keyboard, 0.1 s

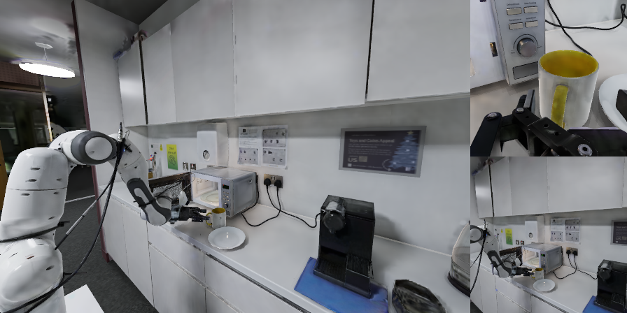R -159 455 930, 89 24 39, 40 0 -92, 88. Camera 540, 0 13 99, 100 2 0

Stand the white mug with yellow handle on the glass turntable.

> d7 f1 w3
